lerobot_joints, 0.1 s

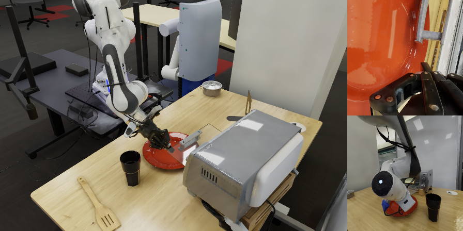R joints -51 38 20 -124 122 146 -78, 552 -227 65, 79 17 -58, 57 11 81, 0. Camera 1080 -918 808, -50 67 -55, 80 59 -1
{"j1.pos": -51.3, "j2.pos": 38.4, "j3.pos": 19.7, "j4.pos": -124.2, "j5.pos": 122.0, "j6.pos": 145.8, "j7.pos": -78.4, "grip.pos": 0}

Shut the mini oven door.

{"j1.pos": -51.1, "j2.pos": 35.3, "j3.pos": 20.7, "j4.pos": -123.9, "j5.pos": 121.5, "j6.pos": 147.3, "j7.pos": -74.8, "grip.pos": 0}
